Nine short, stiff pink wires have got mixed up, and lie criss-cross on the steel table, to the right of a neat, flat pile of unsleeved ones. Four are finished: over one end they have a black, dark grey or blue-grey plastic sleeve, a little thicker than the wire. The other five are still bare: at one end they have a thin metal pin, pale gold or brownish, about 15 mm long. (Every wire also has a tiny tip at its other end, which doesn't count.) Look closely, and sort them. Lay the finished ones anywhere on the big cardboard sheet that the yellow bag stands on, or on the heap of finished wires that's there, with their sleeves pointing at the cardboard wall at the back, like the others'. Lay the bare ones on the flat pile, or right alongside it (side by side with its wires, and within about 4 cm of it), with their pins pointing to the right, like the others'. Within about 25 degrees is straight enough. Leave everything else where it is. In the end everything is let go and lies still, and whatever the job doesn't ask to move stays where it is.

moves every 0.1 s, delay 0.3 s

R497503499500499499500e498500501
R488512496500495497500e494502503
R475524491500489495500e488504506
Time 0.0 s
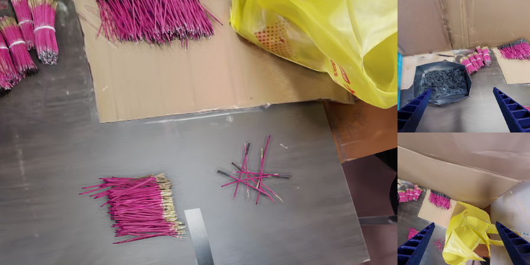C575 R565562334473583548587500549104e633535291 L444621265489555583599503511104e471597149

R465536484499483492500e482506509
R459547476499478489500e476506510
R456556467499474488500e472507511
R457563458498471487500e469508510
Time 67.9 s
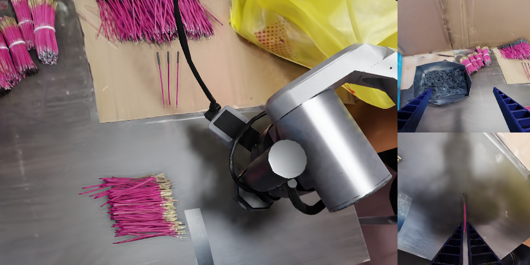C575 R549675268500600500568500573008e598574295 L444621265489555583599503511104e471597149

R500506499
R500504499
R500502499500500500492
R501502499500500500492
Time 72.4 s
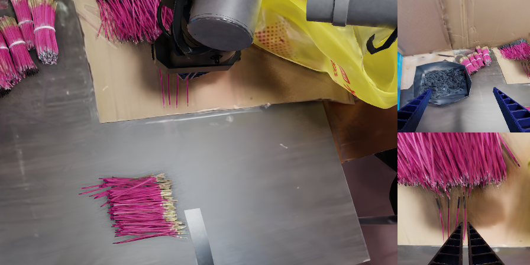C575 R522676310494600506599505512008e580577289 L444621265489555583599503511104e471597149

R500493499
R501486499
R502470489499500499511
R504458477499500499511
R507460455498499499535
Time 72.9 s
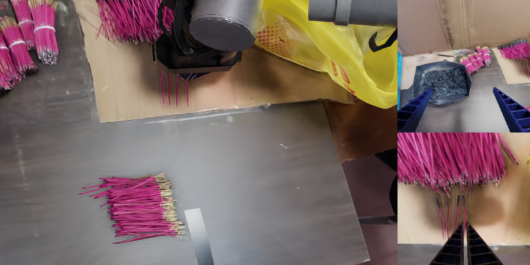C575 R523674310495600506599504512007e582574291 L444621265489555583599503511104e471597149

R512467438497498498530
R514471430497497498540
R515472432498498498531
R513477442499498498540
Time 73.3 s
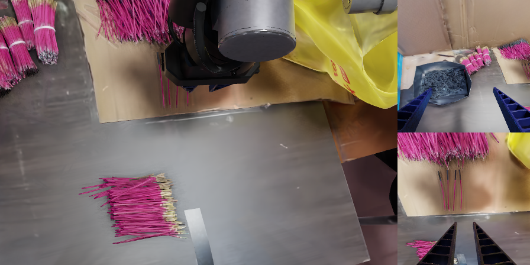C575 R527658290498600502600502509050e588567295 L444621265489555583599503511104e471597149

R510480453499497500533
R504488475500498501520
R500496493500499500506
hold
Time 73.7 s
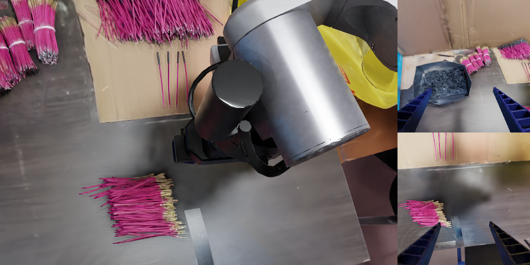C575 R532650268500600500599500511100e589564296 L444621265489555583599503511104e471597149

hold
hold
hold
hold
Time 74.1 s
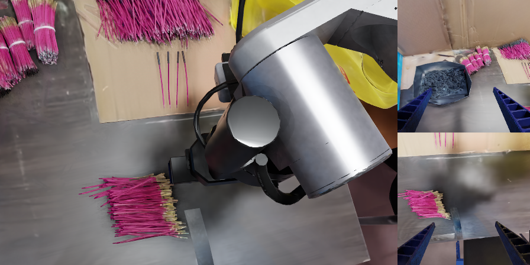C575 R532649267500600500599500511103e589564296 L444621265489555583599503511104e471597149

hold
hold
hold
hold
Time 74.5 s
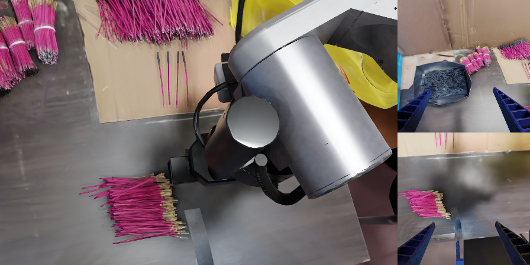C575 R532649267500600500599500511103e589563296 L444621265489555583599503511104e471597149

hold
hold
hold
hold
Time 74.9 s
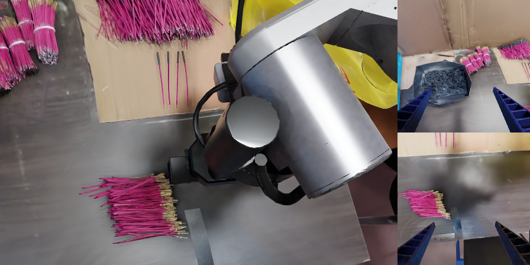C575 R532649267500600500599500511103e589563296 L444621265489555583599503511104e471597149

hold
hold
hold
hold
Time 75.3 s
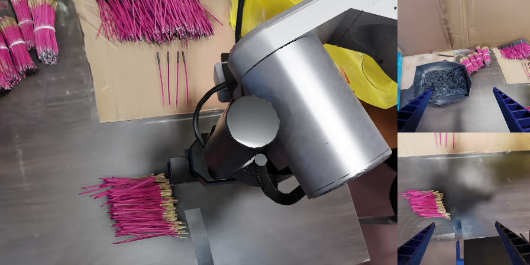C575 R532649267500600500599500511103e589563296 L444621265489555583599503511104e471597149

done
